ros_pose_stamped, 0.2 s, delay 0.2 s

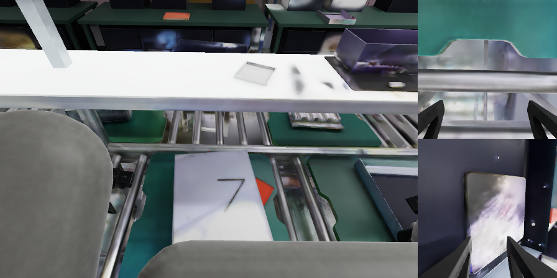R 277 -606 61, 24 -73 -64, -3 -67 74, 35. L 386 350 61, 0 -29 -96, -100 0 0, 85. Base. Camera 64 62 666, 70 0 -71, 1 -100 1
right_pose: {position: {x: 0.2767, y: -0.6061, z: 0.0612}, orientation: {x: 0.906, y: 0.035, z: 0.119, w: 0.405}}
right_gripper: {position: 0.0352}
left_pose: {position: {x: 0.3861, y: 0.3500, z: 0.0610}, orientation: {x: 0.700, y: -0.699, z: 0.103, w: 0.105}}
left_gripper: {position: 0.0847}
base: {forward: 0.0000, left: 0.0000, turn_left: 0.000}

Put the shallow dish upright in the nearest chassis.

right_pose: {position: {x: 0.2764, y: -0.5829, z: 0.0976}, orientation: {x: 0.909, y: 0.031, z: 0.119, w: 0.399}}
right_gripper: {position: 0.0357}
left_pose: {position: {x: 0.3859, y: 0.3503, z: 0.0611}, orientation: {x: 0.700, y: -0.699, z: 0.102, w: 0.106}}
left_gripper: {position: 0.0857}
